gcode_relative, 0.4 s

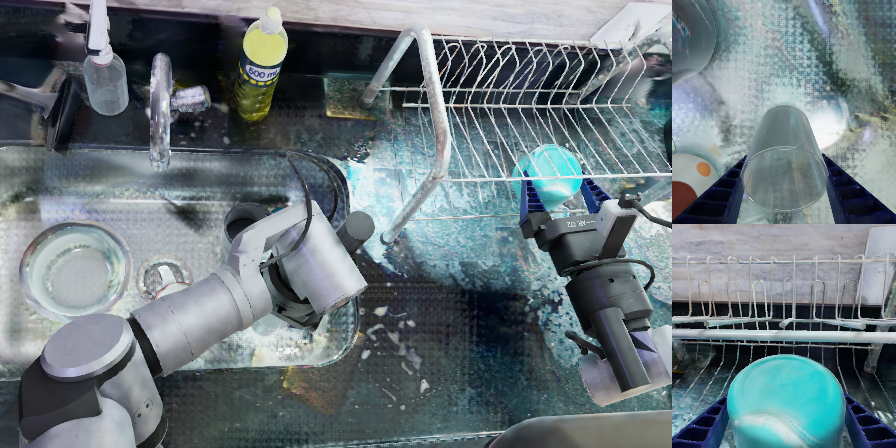R 487 -336 268, 98 13 -12, 13 -99 0, 83. L 338 41 58, 0 0 -100, -50 -87 0, 60. Camera 147 191 1031, 31 -24 -92, -7 -97 23

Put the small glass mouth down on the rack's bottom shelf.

T1 G91 G1 X18.8 Y-2.4 Z-27.4 A0.0 B0.0 C0.0 S71.0
T2 G91 G1 X4.6 Y3.9 Z46.3 A-7.7 B-2.3 C1.0 S44.3
